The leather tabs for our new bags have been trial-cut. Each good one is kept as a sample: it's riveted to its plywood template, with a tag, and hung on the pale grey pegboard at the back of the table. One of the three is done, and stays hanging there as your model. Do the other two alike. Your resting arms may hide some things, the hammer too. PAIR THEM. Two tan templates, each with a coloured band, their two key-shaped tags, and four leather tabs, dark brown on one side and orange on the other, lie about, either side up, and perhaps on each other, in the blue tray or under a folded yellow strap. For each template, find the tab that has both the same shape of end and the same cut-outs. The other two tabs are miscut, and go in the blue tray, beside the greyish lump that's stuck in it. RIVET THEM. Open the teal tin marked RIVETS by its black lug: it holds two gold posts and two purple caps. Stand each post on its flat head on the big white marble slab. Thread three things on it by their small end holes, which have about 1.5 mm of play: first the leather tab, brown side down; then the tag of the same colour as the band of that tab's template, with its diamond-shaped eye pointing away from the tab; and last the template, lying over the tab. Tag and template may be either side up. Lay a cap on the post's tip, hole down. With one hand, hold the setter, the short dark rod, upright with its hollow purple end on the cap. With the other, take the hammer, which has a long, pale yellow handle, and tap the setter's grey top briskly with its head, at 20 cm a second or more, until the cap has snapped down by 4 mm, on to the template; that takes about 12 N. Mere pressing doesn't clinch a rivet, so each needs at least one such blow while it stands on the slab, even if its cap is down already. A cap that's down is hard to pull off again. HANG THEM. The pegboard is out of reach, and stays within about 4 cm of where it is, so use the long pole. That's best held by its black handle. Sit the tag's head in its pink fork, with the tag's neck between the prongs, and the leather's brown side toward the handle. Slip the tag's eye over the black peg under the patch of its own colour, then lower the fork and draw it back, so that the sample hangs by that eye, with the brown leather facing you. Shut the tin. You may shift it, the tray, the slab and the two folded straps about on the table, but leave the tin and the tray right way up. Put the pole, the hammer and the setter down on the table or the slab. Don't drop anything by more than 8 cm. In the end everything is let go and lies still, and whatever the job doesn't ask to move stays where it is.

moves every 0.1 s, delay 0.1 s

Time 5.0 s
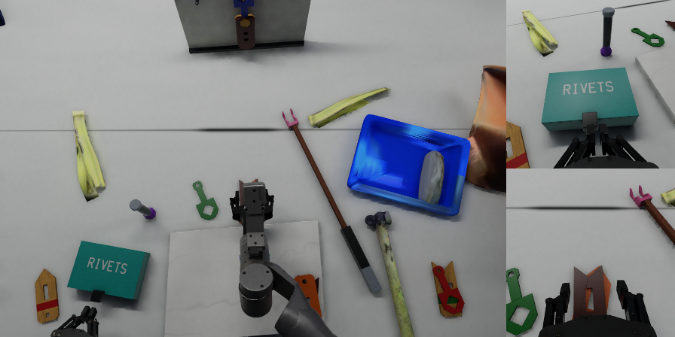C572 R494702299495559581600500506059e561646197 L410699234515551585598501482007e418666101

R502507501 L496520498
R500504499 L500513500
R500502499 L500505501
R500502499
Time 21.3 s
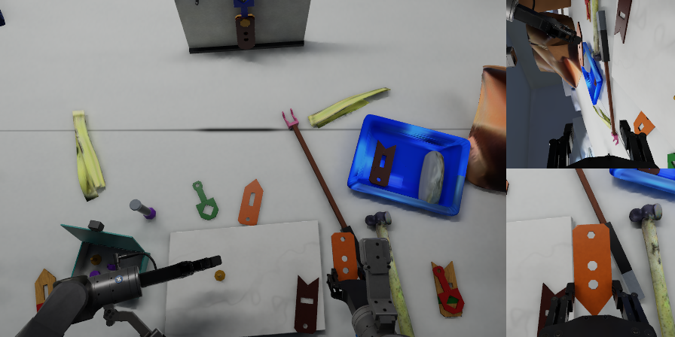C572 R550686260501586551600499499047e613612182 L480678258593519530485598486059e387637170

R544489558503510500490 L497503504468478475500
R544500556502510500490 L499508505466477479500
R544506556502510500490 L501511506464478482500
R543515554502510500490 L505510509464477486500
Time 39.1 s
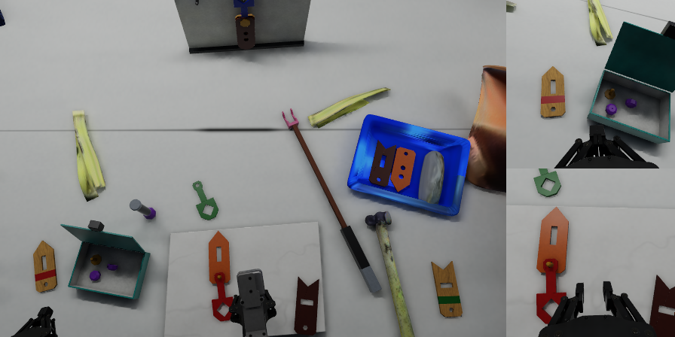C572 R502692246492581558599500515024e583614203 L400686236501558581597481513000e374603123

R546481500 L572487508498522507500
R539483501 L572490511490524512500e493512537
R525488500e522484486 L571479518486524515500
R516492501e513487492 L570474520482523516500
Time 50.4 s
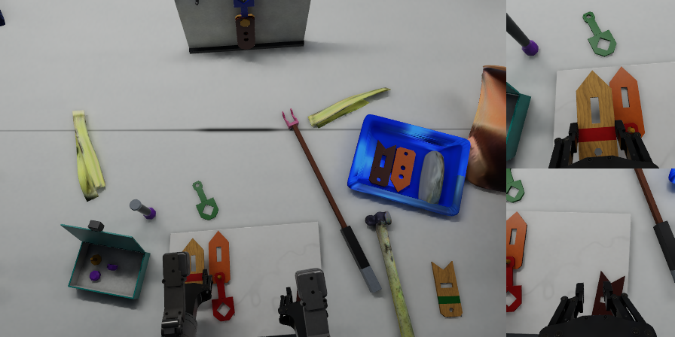C572 R519685246492581558599500515024e600605195 L468696255496580560600500506047e397633186

L532504513e528497525
L524508510e522494520
L510509506
L504508501
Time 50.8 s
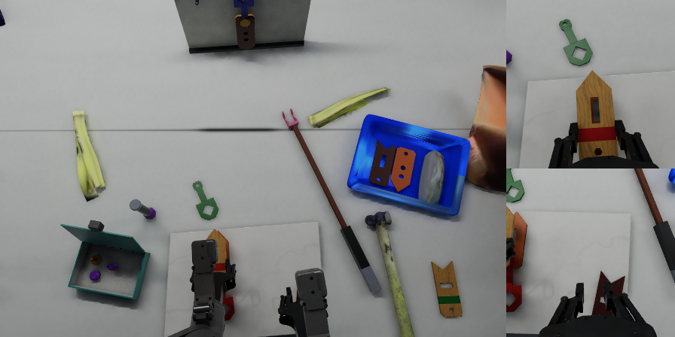C572 R519685246492581558599500515024e600605195 L477698259497580560600500506047e405633193

L500505500
L501503499e501495503
L501502499e501495503
hold
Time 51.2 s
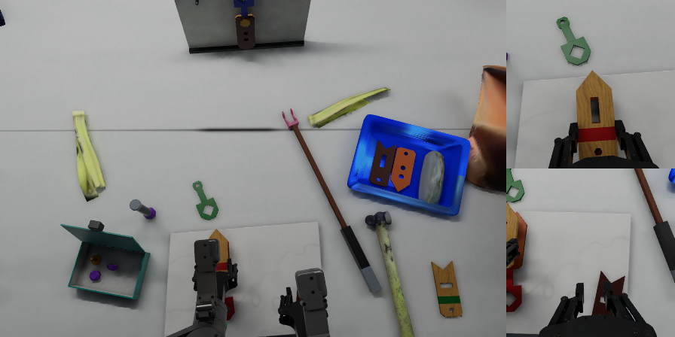C572 R519685246492581558599500515024e600605195 L477699259496580560600500506047e406632194

L501501499
L501501499
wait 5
L500503500
L500506499
L500508499
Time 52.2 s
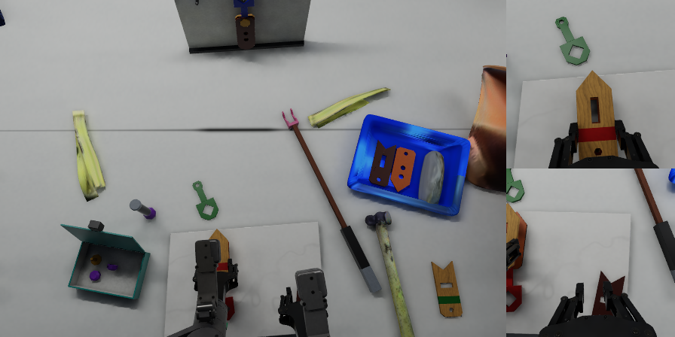C572 R519685246492581558599500515024e600605195 L478700259497580560600500505047e406632194

L500508500e503492505
L499506500e503489506
L498504502
L499506501
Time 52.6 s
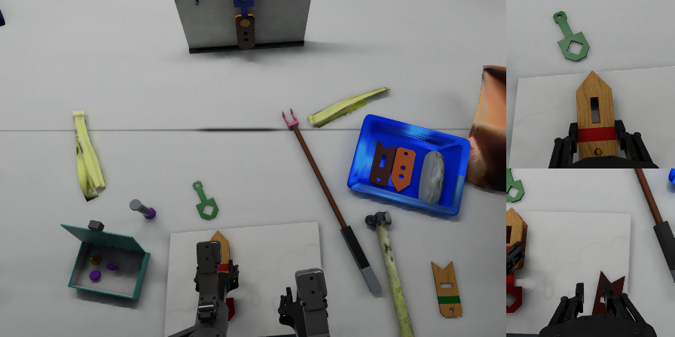C572 R519685246492581558599500515024e600605195 L478703258497580560600500505047e407630195

L499506500
L499504500e502495503
Le502494504
L499498501
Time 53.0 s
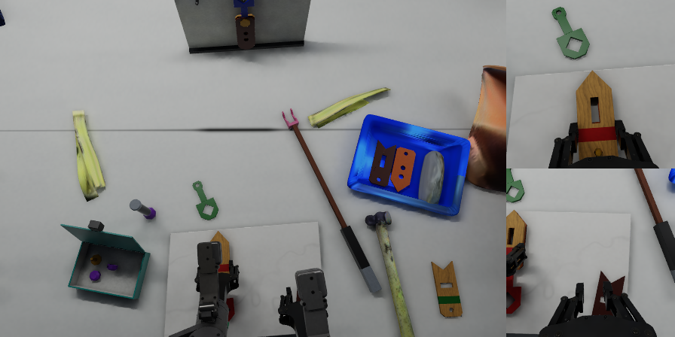C572 R519685246492581558599500515024e600605195 L478705258497580560600500505047e407629196

hold
hold
hold
hold
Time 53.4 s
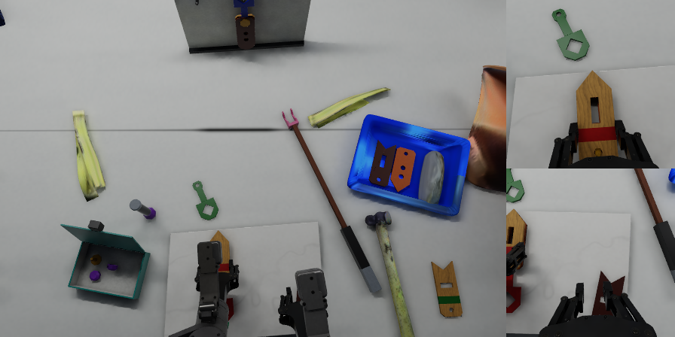C572 R519685246492581558599500515024e600605195 L478704258497580560600500505047e407629196

L499500500500500501514
L499500500500500501511
L501500500500500500509
hold
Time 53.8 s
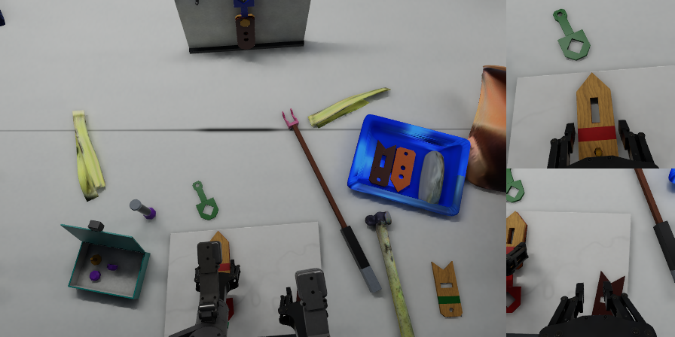C572 R519685246492581558599500515024e600605195 L477704258496580560600501505057e407629196

hold
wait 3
L500491500
L499482500
L478478500500499500500
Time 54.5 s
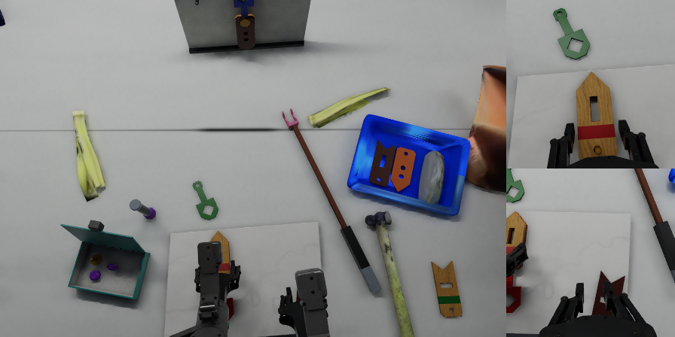C572 R519685246492581558599500515024e600605195 L478701258496580559600501505057e405627195

L455481498500497500500
L440488496500495500500e459480471
L438493494499495499500e460481465
L435496494499495500500
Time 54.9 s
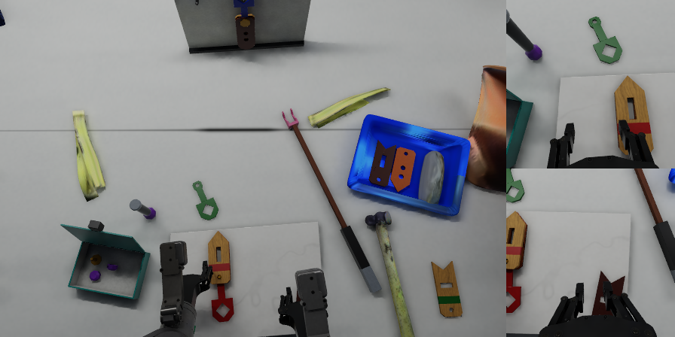C572 R519685246492581558599500515024e600605195 L457696256494581558599500510057e393621185

L434496495499494500500
L434498497498494500500
L434499499498493500500
L434502503499492500500
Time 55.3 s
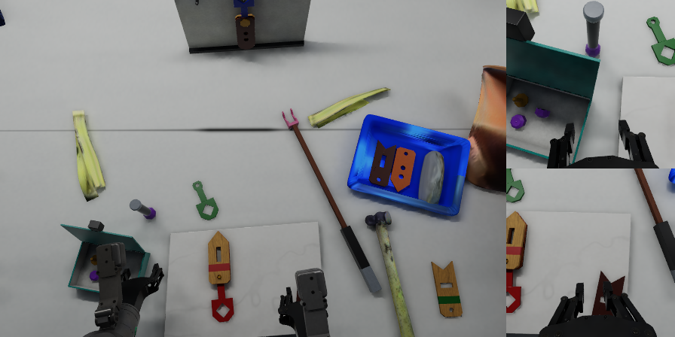C572 R519685246492581558599500515024e600605195 L430695255490583555598500518057e381616171

L435504506498491500500
L443506509498491500500
L454507512499492500500e498505493
L470506509499494500500e500506498
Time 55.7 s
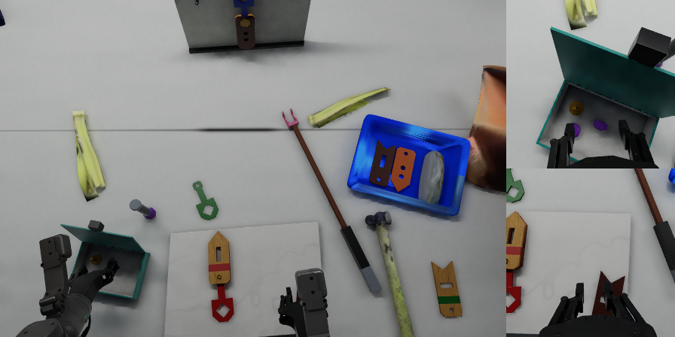C572 R519685246492581558599500515024e600605195 L408698259484584552596500529057e377615163

L481505505499496500500
L492503503
L498501501
hold
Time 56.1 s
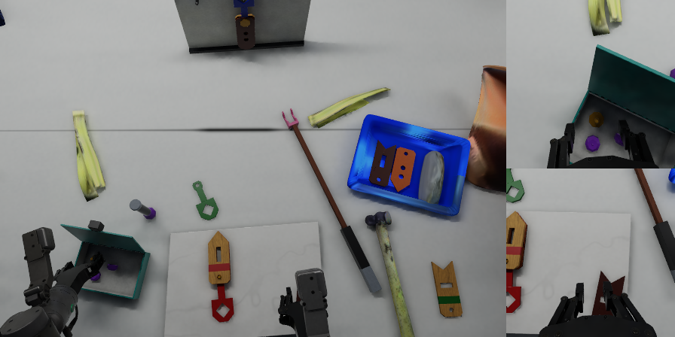C572 R519685246492581558599500515024e600605195 L403699261482584551594500533057e377616163

hold
L501500500500500500461
L501500500500500500461
L501500500500500500473
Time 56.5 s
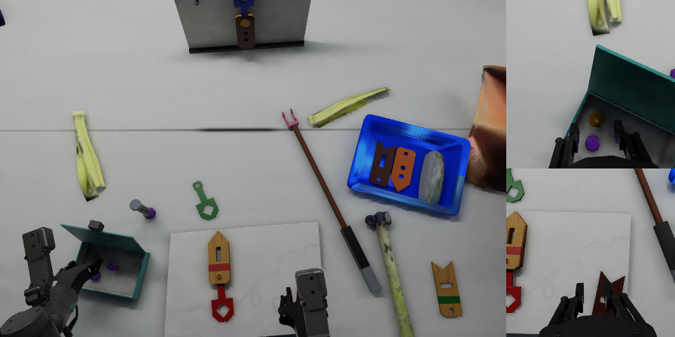C572 R519685246492581558599500515024e600605195 L403699261482584551594500533026e378616163

L501500500500500500492
hold
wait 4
L499505503
L498510506
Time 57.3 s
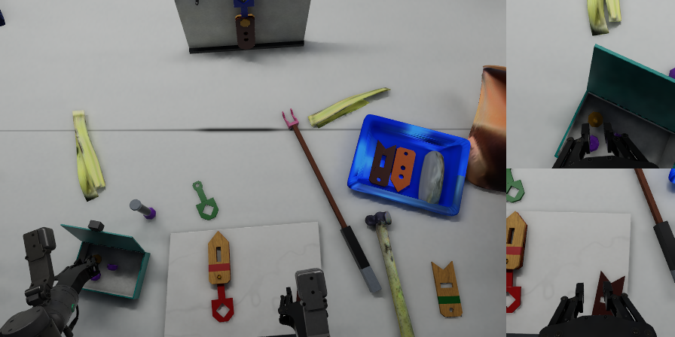C572 R519685246492581558599500515024e600605195 L404700261482584551594500533019e378616164

L498515505
L498518502
L498518499
L498517499
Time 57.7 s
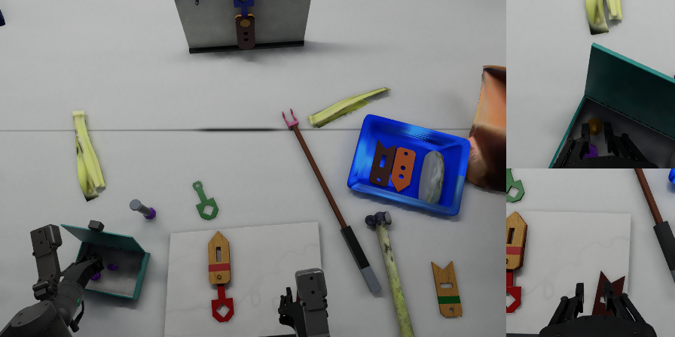C572 R519685246492581558599500515024e600605195 L403706263482584551594500533019e379618166

L499513499
L499510499
L499505499
L499503499
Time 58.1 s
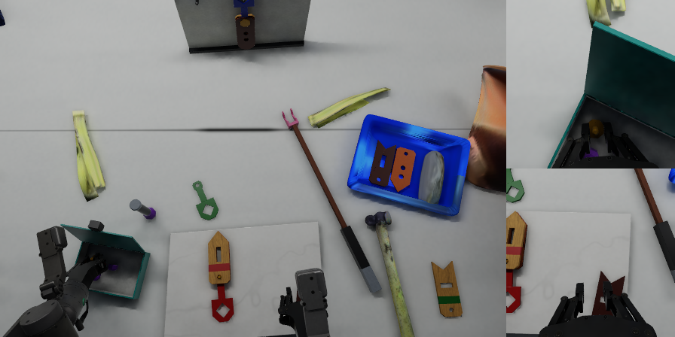C572 R519685246492581558599500515024e600605195 L403709262482584551594500533019e379619167

hold
hold
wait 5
R506500500 L500500500500500500482
R513500500 L500500500500500500482
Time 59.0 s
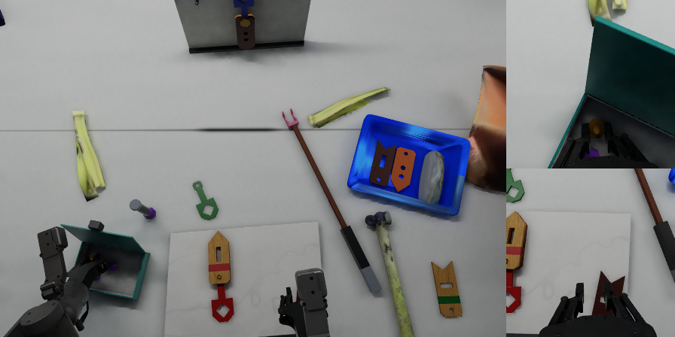C572 R520685246491581558599500515024e602605193 L403710262482584551594500533009e380619167

R527500499 L500500500500500500492
R537500499 L500500500500500500494
R538500499 L500490500500500500494
R533500499 L500480500500500500494
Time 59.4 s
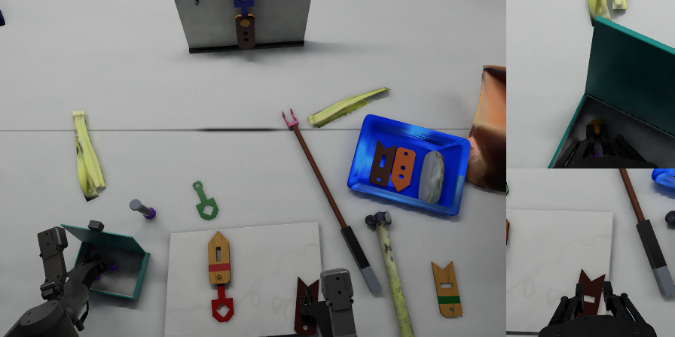C572 R532685246491581558599500515024e610604186 L403709262482585550595501532007e379618167

R522500499 L516468499500502500494
R514500500 L534462497501503500494
R505500500 L555470495501506499494
L566481493501507499494
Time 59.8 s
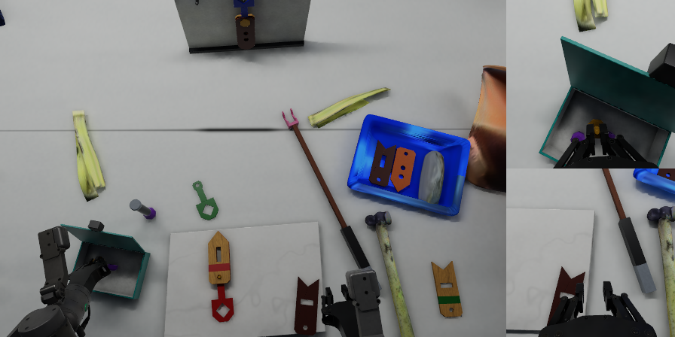C572 R539685246492581558599500515024e615603180 L415697260483585551596501529007e380617168

L571485490501509499494
L570485489500510499494e514511523
L570489492500517499494e516512522
L572495494500523499494
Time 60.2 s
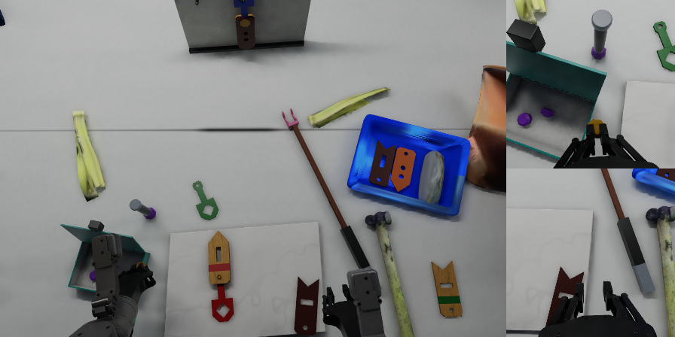C572 R539685246492581558599500515024e615603180 L444692256493585553599500513007e386620178

L569503501500518500494
L568509508500513500494
L567512509500509500494
L567513508500507500494
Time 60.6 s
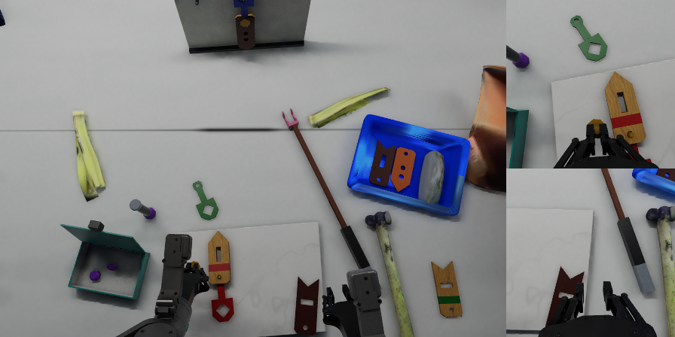C572 R539685246492581558599500515024e615603180 L472695258504584553600500492007e399625190

L569512507500506500494
L568511507500506500494
L560513507500505500494
L552517506500504500494
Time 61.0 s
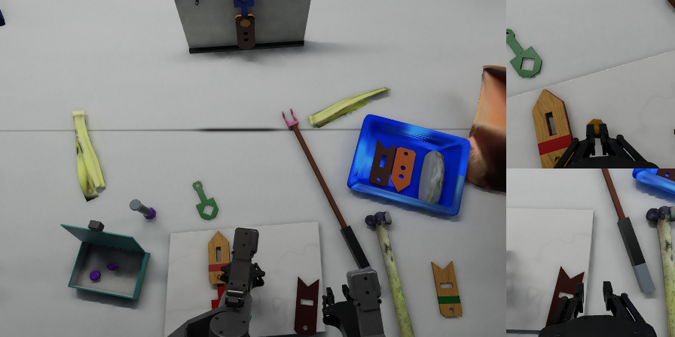C572 R539685246492581558599500515024e615603180 L499700261509584553599500483007e418630201

L529517503
L508515500
L498510501
L499506500
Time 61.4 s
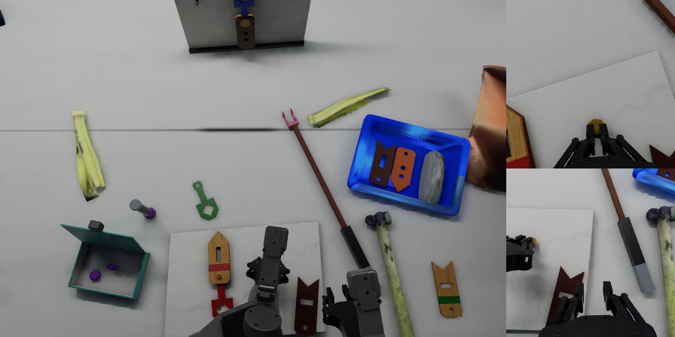C572 R539685246492581558599500515024e615603180 L507706262510584553598500481007e427632204

Le501493503
Le501493503
L500498501
hold
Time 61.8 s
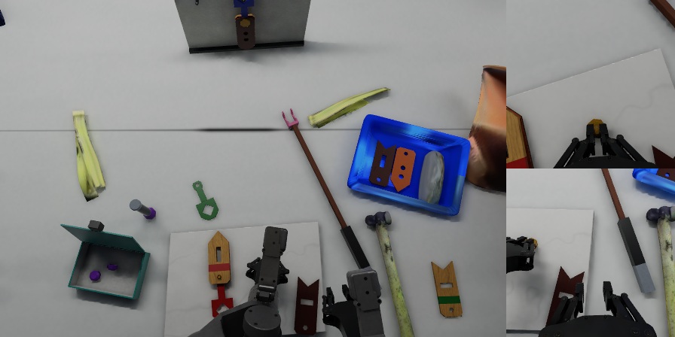C572 R539685246492581558599500515024e615603179 L507706262510584553598500481007e427631204

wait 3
R507500500 L500500500500500500540
R513500500 L500500500500500500540
R529500500 L500500500500500500540
R539500500 L500500500500500500525
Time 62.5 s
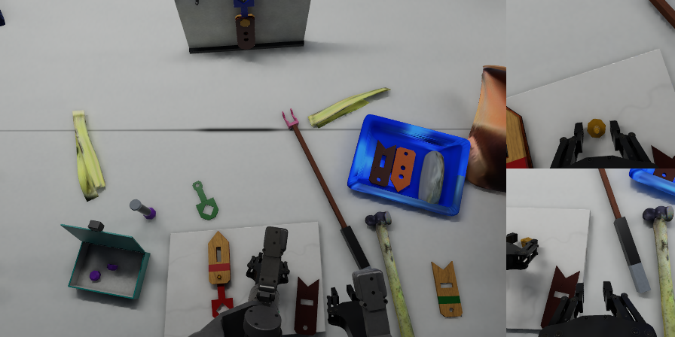C572 R544685246491581558599500516024e618603175 L507706262510584553598500481048e427630204

R540500500 L500490500500500500512e500489503
R534500500 L500481500e498484504
R523500500 L513473489502499500500
R515500500 L526473473503497500500
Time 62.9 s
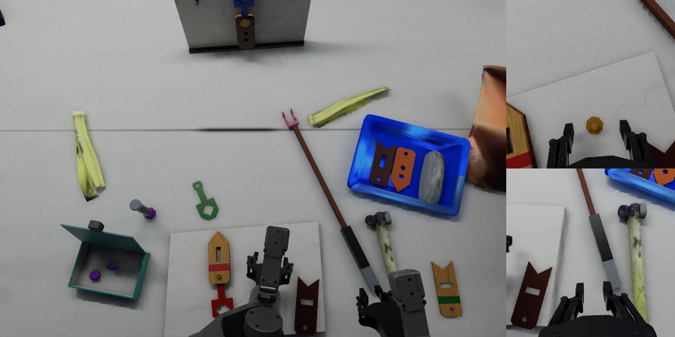C572 R557685245491581558599500516024e624603164 L507700260508584553599501483059e430628205

R508500501 L543482459504498499500
R504500501 L547493455504498499500
R502500501 L538507461502499499500
R502500501 L527514471502500500500
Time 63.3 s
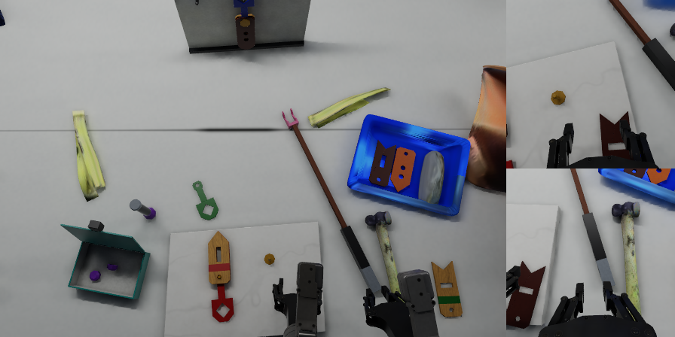C572 R558685245491581558599500516024e625603162 L524696244508581558599500487059e440628207

R502500501 L511512487
R502500501 L503508497
R502500501 L499504502e502494502
L500502500e502493502
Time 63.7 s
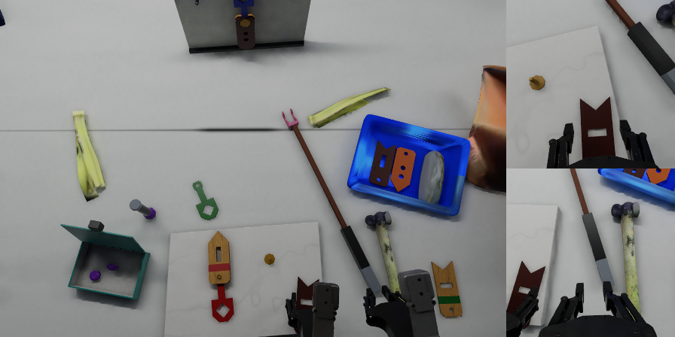C572 R559685245491581558599500515024e625603162 L527700240507581558599501488059e446627208

L501499502
hold
hold
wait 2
R492503498499502501534 L491499501499499498470
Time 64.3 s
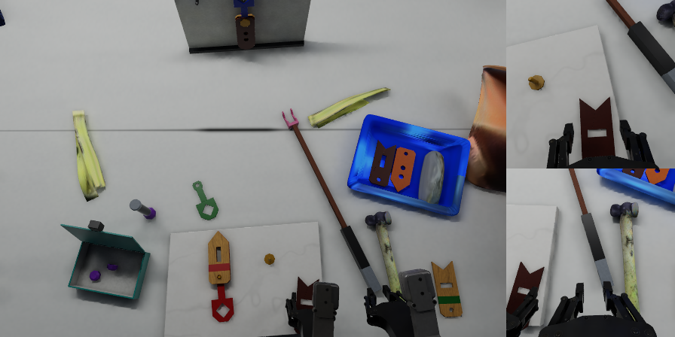C572 R559685245491581558599500515024e624603163 L527700240507580559599501488059e444625208

R484506496498503503534 L481497501499499497470
R464512491496506506522 L460492504498498496480
R450517487494510508505 L447489504497497494500
R440521484494510509500 L437488506497496493500
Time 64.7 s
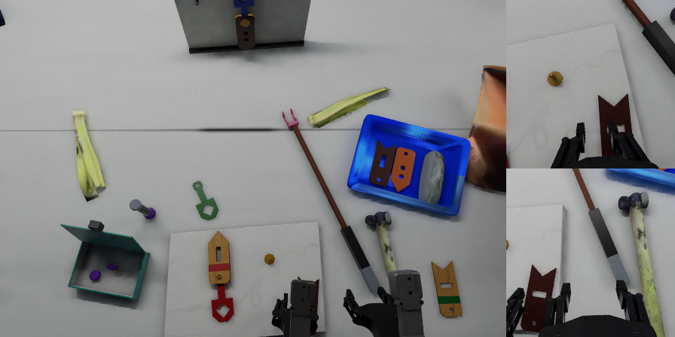C572 R547689243492583555600508503058e619605172 L513698241510582556599494490030e429623205

R440522485494510510500 L436488504497497493500
R453521487495508508500 L434488505497497494500
R465519490496506505500e479527520 L434489505497496494500
R482515494497503503500e490522508 L433490506496496494500
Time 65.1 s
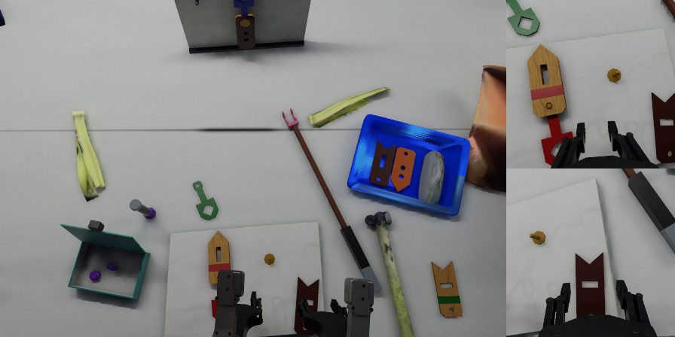C572 R529696239490586551598518488058e610611186 L487694243516583553599484494030e402618193

R492511496 L433491506496496495500
R499505499 L432492507497495497500e457497447
R499502499 L432494506496495498500e466500448
L432499506495495499500
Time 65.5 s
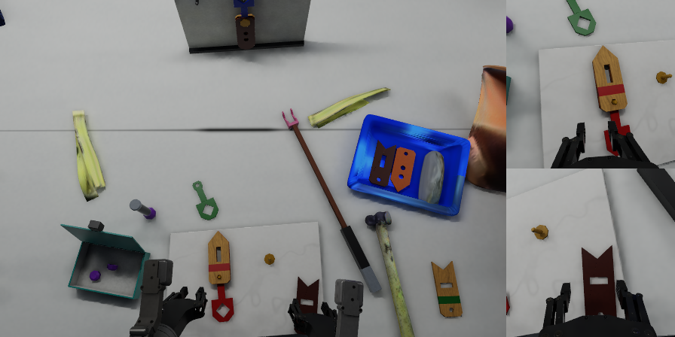C572 R527699238489586550597520488058e608615188 L460692245519586548598479500030e383614174

L431501508495495501500
L432504508495495503500
Re501507497 L432505509496495505500
Re502508497 L432510509495494508500
